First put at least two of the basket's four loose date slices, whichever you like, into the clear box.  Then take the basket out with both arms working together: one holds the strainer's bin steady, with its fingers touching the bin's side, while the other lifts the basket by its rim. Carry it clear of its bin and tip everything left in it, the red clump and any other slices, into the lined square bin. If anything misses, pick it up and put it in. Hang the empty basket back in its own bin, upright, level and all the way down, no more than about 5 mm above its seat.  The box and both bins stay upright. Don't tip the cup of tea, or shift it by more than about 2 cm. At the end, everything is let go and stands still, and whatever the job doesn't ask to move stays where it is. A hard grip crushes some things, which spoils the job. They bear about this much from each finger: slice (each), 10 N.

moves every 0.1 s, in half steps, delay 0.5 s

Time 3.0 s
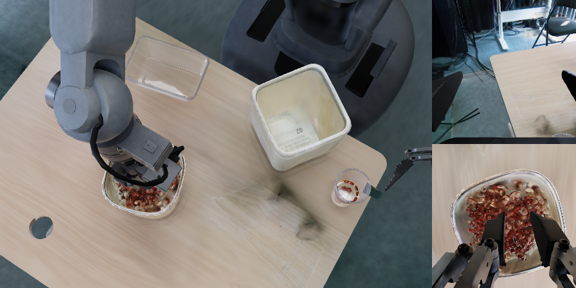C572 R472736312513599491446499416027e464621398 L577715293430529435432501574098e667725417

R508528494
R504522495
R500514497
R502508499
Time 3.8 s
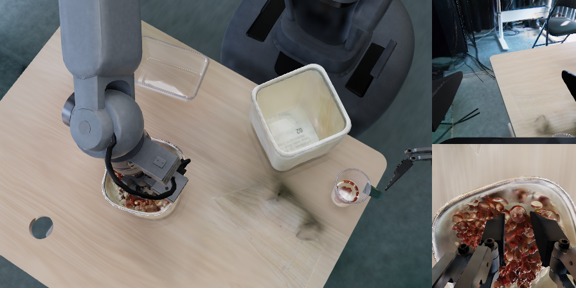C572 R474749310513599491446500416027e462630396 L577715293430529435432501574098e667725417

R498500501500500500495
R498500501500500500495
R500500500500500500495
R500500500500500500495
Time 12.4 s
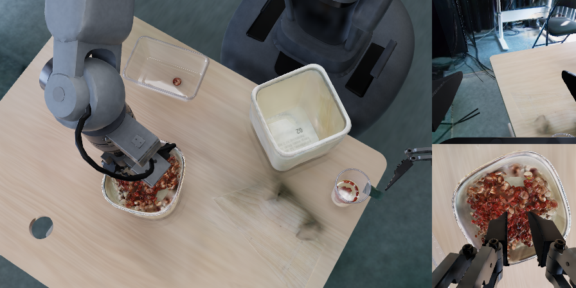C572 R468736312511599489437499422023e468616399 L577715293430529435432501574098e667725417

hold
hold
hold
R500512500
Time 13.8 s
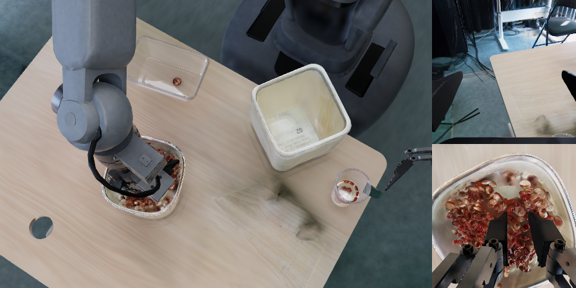C572 R469748311511599489437499422023e463626396 L577715293430529435432501574098e667725417

R500500497499500498495
R499500498500500500495
R500500500500500500495
R502500499500500500495
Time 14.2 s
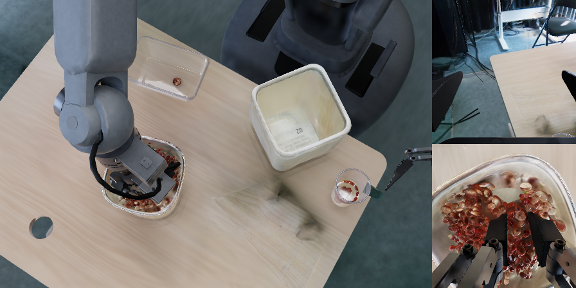C572 R469749311511599489437499422023e463627396 L577715293430529435432501574098e667725417

R503500500500500500495
R501500502500500500495
hold
hold
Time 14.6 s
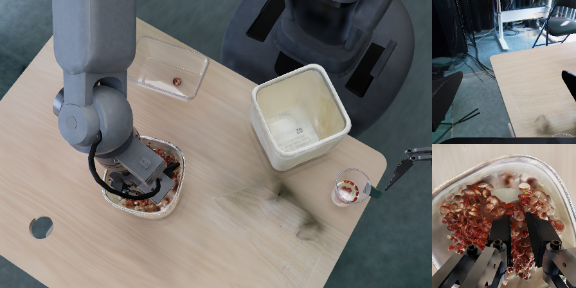C572 R469749310511599489437499423017e463628396 L577715293430529435432501574098e667725417

hold
hold
R500492500
R500484500
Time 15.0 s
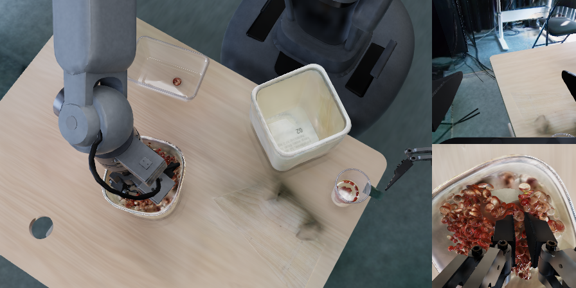C572 R469749311511599489437499422013e463627396 L577715293430529435432501574098e667725417

R497456500
R496432501e492474523
R493434500e491476522
R499452498
R501478502
R498492501
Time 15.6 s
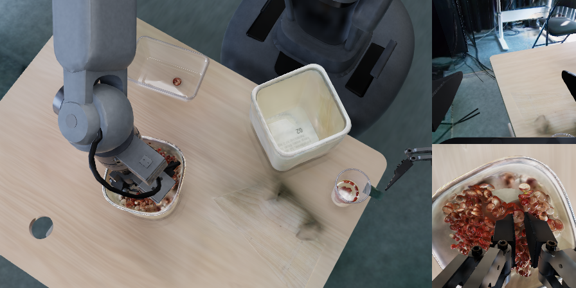C572 R470745311512599490437499422013e463625397 L577715293430529435432501574098e667725417

hold
hold
hold
hold
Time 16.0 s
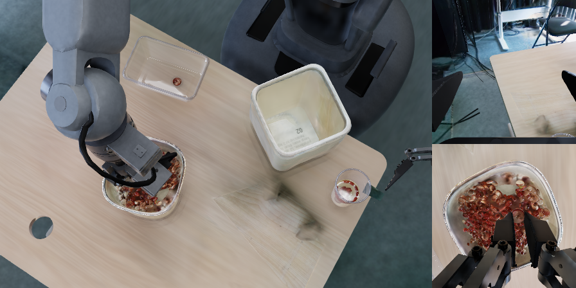C572 R469735311511599489437498423013e462621400 L577715293430529435432501574098e667725417

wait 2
R501500514500502500500 L490506500500506500500
R501502529500506500500 L478512501500512500500
R503504565502514499500 L453528497502524499500e543466443
R507506597502518499500 L433540497502534499500e551458415
R511508622503522500500 L423554497500540497500
R515510634504524499500e481446589 L416558495502542499500
R515510638504522499500e491444589 L415560493503544498500
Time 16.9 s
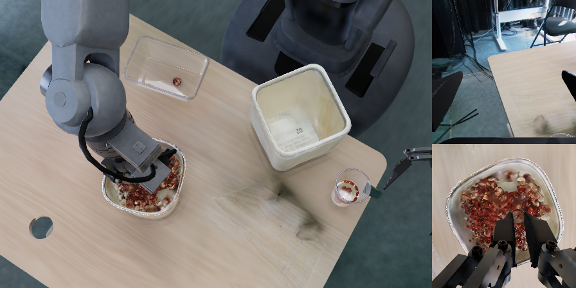C572 R468735314511599489435498424013e460619405 L575716294427529438436501576098e669723412

R505510641504522502500 L417558492503544498500
R508512641504524499500 L417556489500544497500
R512512638504524499500e496468595 L417558489500544497500
R512520633503524500500e508466581 L418558486502544496500
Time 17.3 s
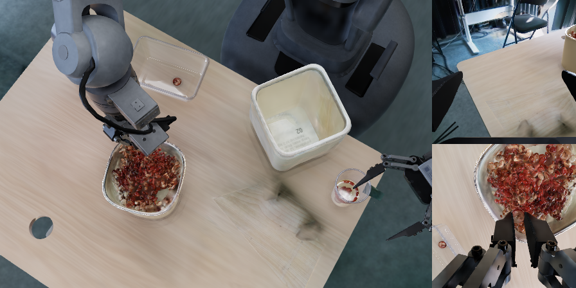C572 R469736334509599487423499436013e453613420 L558724294412529462460501592098e674718394

R508528628504524502500 L418556486503542498500
R507560604504518499500 L415554486502542499500
R508586574502512499500 L413556487502542499500
R507604542503506498500e492522436 L410556487502542499500
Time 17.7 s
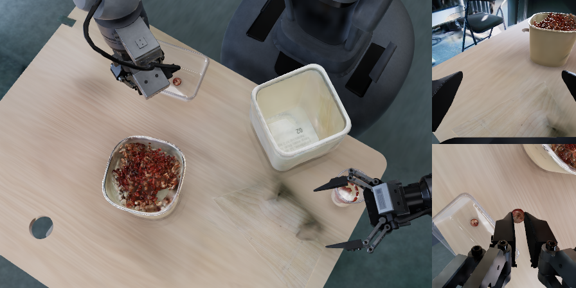C572 R470737361506599487413499451013e450606439 L540735294405530494494501600098e667717369

R508608521e500526403 L410560490502542496500
R496600511 L405566496502538496500
R496594508 L404570502503534498500e323450432
R497570502 L411574521505524496500e355456458
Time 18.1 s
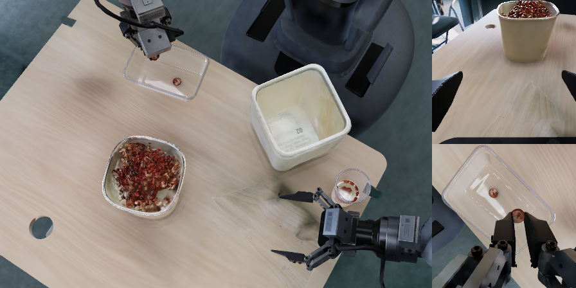C572 R470747379503599486407497463013e449606446 L521745294408531525527501596098e644721348

R497546500e499526458 L420576527502512493500
R498526497e506510471 L439564532
R496518501 L449548535
R496510501 L471532521
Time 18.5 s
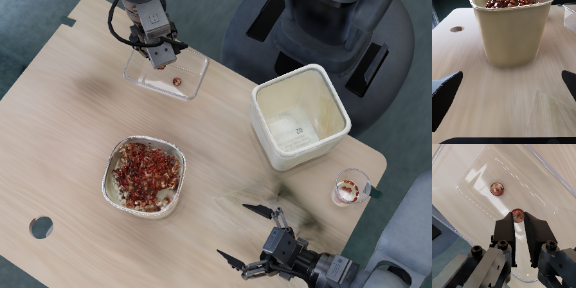C572 R471768382504599488407499464013e447613434 L500756296421530553556502583098e612719334

R497504500 L480522520
L492512506
L497506502e504494495
Le508494494
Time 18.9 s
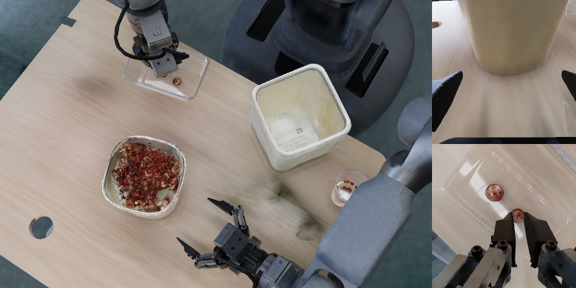C572 R471774382504599488407500464013e446618428 L486768302424532557560500580098e592714331

L503504498
hold
hold
hold
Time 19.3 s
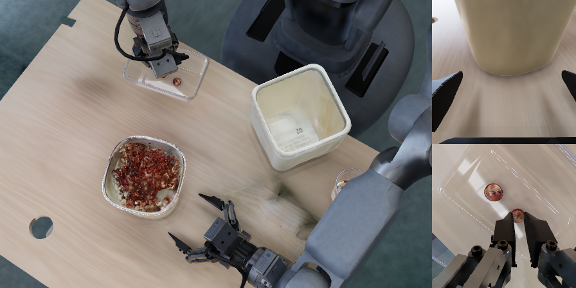C572 R471774382504599488407500464013e445618428 L483770305424531557560499580098e589715332

hold
hold
hold
hold
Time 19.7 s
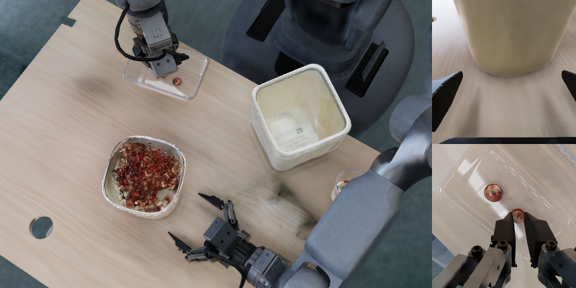C572 R471774382504599488407499464013e446618428 L483771305425532557560499580098e590714332

R500500500500500500515
R500500500500500500515
R500500500500500500511
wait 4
R500484500 L495502504
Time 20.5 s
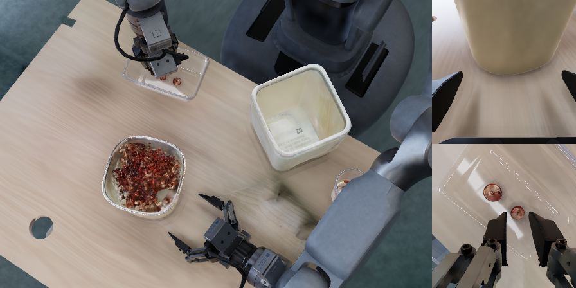C572 R471774382504599488407499464026e446618428 L483771305425532557560499580098e590714332

R500470500 L492506509
R501432502 L478516521500504500500
R502404503 L467524532500508500500
R500380497 L468522531
R500372497e566404568 L477518519
R487384465491506494500e559424556 L486514515
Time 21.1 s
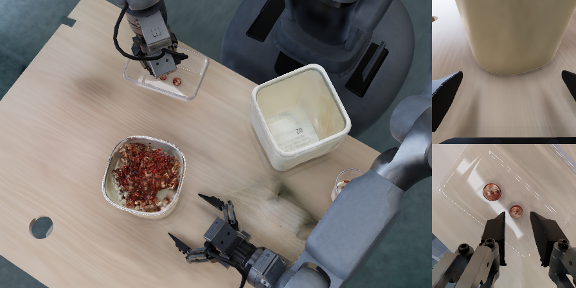C572 R470772382503599488407499464027e447614431 L483771304424532556559499580098e588714332

R470400440486508488500 L488508517e487494500
R451438407478512481500 L490506513e490492497
R440470385475516476500e470530493 L493506510
R438492379475518473500e459548471 L493502508
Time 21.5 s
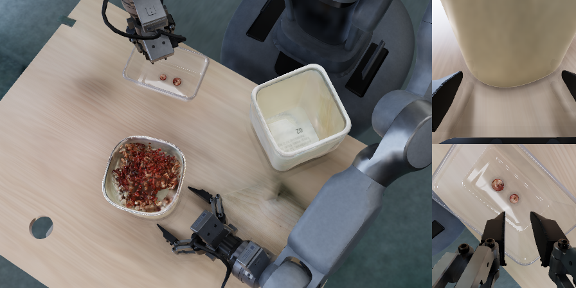C572 R471750382505599489407500464027e452603441 L477775309426532559562500579098e581713333

R433498380477516475500 L493500510
R438498379474516475500 L494502509
R438496376474516475500 L497502510
R441496380477516475500 L498502507500502500493
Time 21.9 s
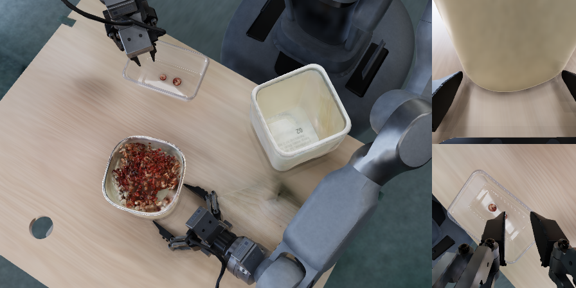C572 R465736365517595475405509471027e455599447 L475776311426532559562499579098e580712333

R440496382477516475500e458590467 L498502507500502500493e493492498
R455504399480514480500e466582471 L496500505500502500495
R466510418484512485500 L498502504
R493512448492504493500
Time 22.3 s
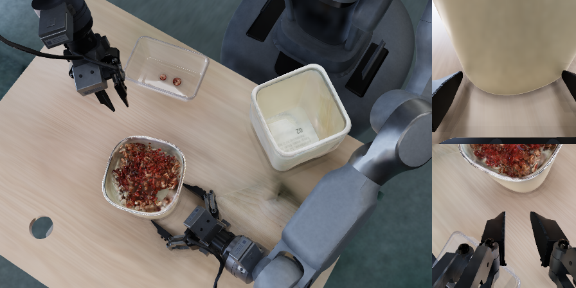C572 R454736341531585457405523478027e446612440 L474775312426532559562500579098e580712333

R504516472
R508506487
R502502496
R500496497
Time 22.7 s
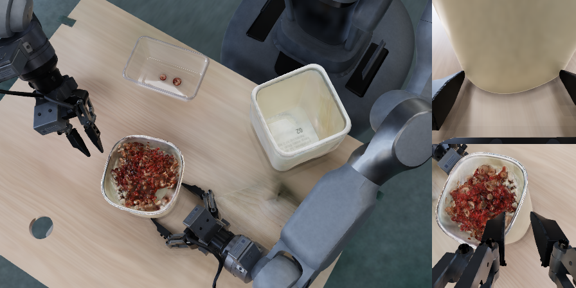C572 R445737321538573442408535484027e440625433 L474776312426533559563500578095e580712333

hold
hold
hold
hold
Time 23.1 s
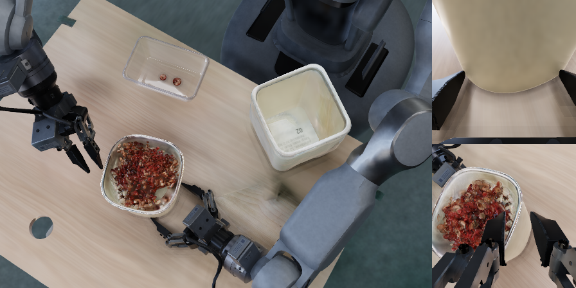C572 R446739317538572442408535484027e440629430 L474776312426532559563500578094e579711333

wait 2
R504508495
R506516491499498498500
R512530483
R513538478500496500500
R516532478
R511524482
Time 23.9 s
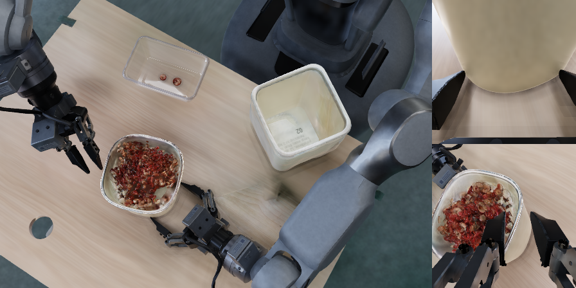C572 R446739317538572442408535484027e440630429 L474776313426532560563500578094e579711333

R505514486
R504510492
R501504494
hold
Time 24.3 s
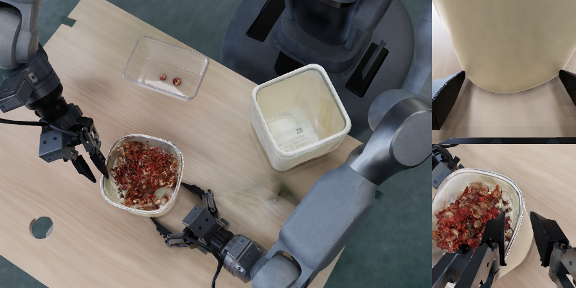C572 R449745313539572443408536482027e440633425 L474776313426532560563500578094e579711333

R500500500500500500474
R500500500500500500474
R500502500500500500483
R500502500500500500491
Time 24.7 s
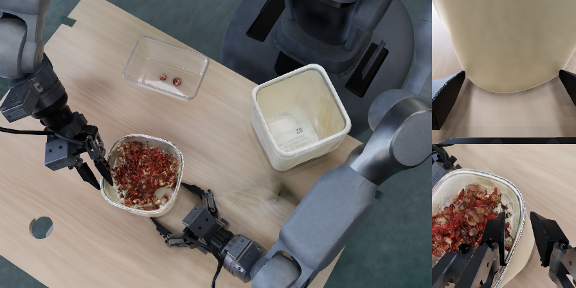C572 R450747311539572443408536482027e440635422 L474776313426532560563500578094e579711333

R500500500500500500491
R500500500500500500491
hold
hold
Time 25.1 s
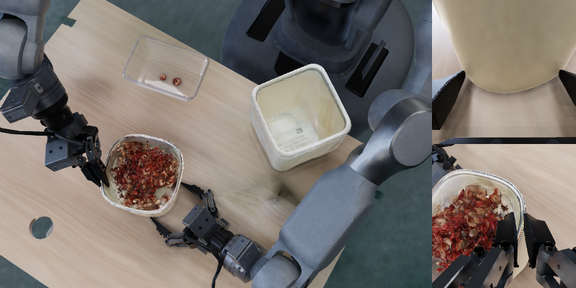C572 R450747311539572442408536482010e440635422 L474776313426532560563500578094e579711333

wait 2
R500498500
R500494500
R500482500
R500472500
R500464500
R498462501
R500450500
R501440502
R500448500
R500460500
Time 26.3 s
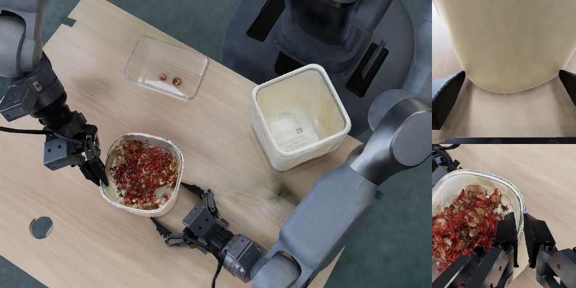C572 R450743311539572443408535482010e441633423 L474776313426532560563500578094e579711333

R500480503
R500490503
R501498504
hold
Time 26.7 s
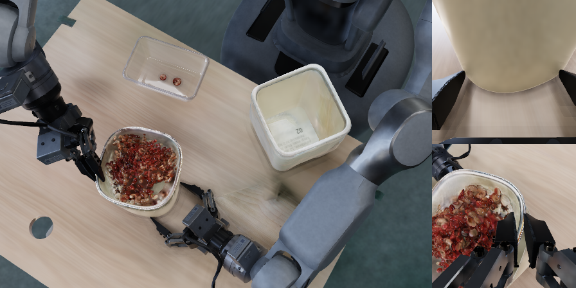C572 R450733311539572442408535481010e441628426 L474776313426532560563500578094e579711333

hold
R498496501
hold
hold
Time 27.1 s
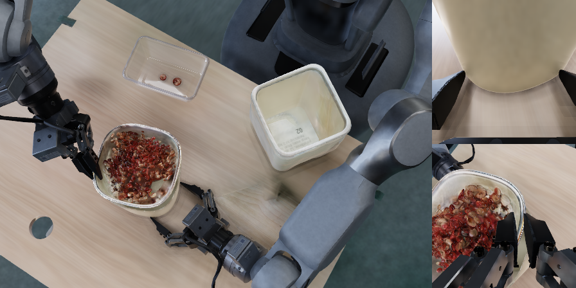C572 R450731311539572443408535482010e442626427 L474776313426532560563500578094e579711333

hold
R510490500
R521480502500498500491
R551464505498494501491
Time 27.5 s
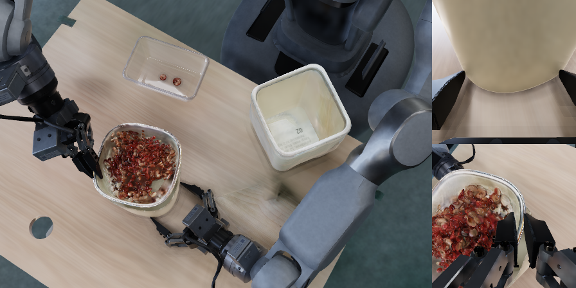C572 R450731311539572442408535482010e442626427 L474776313426532560563500578094e579711333

R575452507498490501491
R604452510499488498491
R616460509499486498491
R626470511493484508491
R623472511485486516491e509472526
R618472515479486523491e508472531
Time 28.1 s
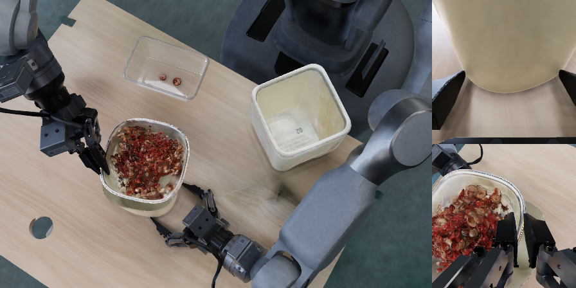C572 R458725313541572444409535479010e443621429 L474776313426532560563500578094e579711333

R610470518475486526491
R598472517473488530491
R592476519473488530490
R576482518478490524490
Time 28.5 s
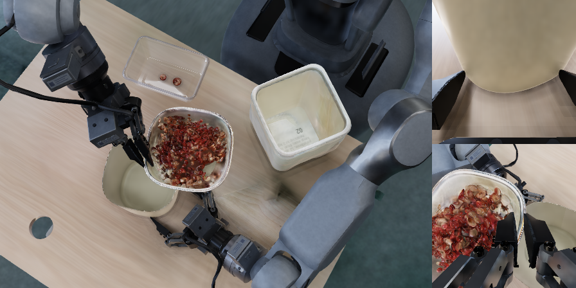C572 R479718314540571443409528470010e446614433 L474776313426532560563500578094e579711333

R562486516482492519490
R540490510488494514490
R530492507493496508490
R513494500495498504490
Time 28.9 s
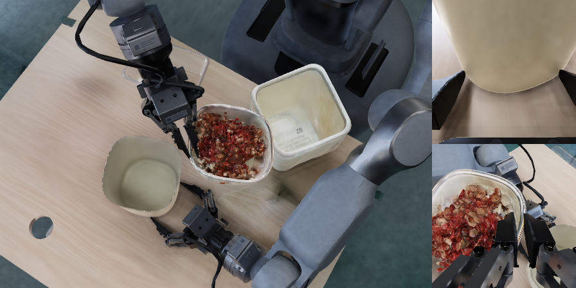C572 R496713316529567432408501461011e449608437 L474776313426532560563500578094e579711333

R509496498
R502498496
R502498496
R502498496
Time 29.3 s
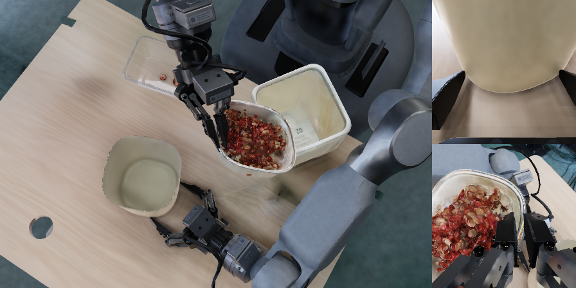C572 R504711318525563427410488458011e452605436 L474776313426532560563500578094e579711333

R502498496
R500498497
hold
hold
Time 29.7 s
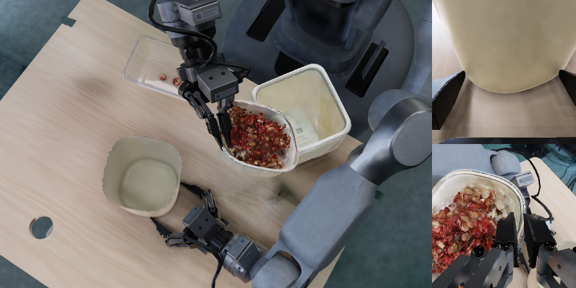C572 R505711318525563427410487458011e452605436 L474776313426532560563500578094e579711333

R507494500495498506490
R511490502492496509490
R529480509482490519490
R534470509473488527490
R549474523470484530490
R553476528467482532490
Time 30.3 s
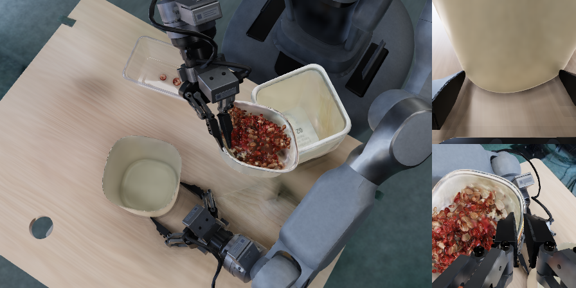C572 R505710317524562425411485458011e453604436 L474776313426532560563500578094e579711333

R555482537464482532490
R554486542463482530490e512508456
R550498547466484528490e503522448
R546504548469486525490
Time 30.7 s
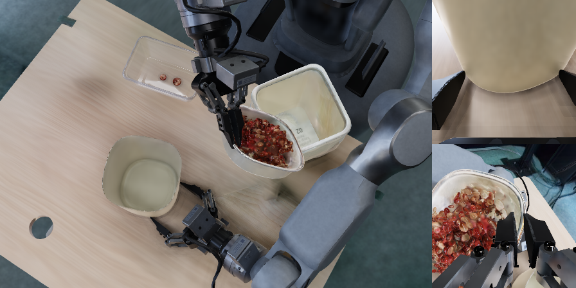C572 R511703318521550416419461456011e456601433 L474776313426532560563500578094e579711333

R540510547469486523490
R533512545471488521490
R529514546473490520490e467580449
R530510547472488519490e451596464
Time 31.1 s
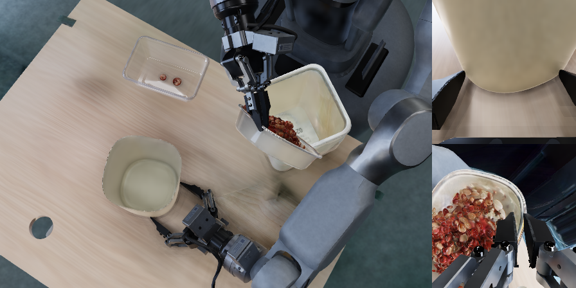C572 R522697323523529407437432464011e460602425 L474776313426532560563500578094e579711333

R522510546471490514490
R521512545469490515491
R519518546468488517491e465604479
R516520545468488517491e451610501
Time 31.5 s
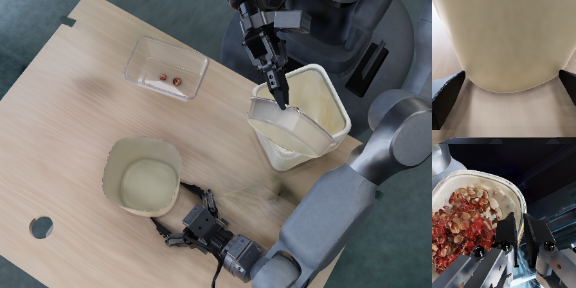C572 R530696332529510405454414477011e460611412 L474776313426532560563500578094e579711333

R503524540468494514491
R511522542468490514491
R503526535474492512491e463584530
R499524526479496508491e468570531
